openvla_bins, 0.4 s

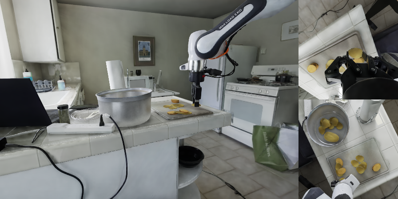R 241 22 791, 4 98 21, -14 21 -97, 57. Camera 243, -3 -98 -21

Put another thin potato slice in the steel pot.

115 120 124 128 128 130 136
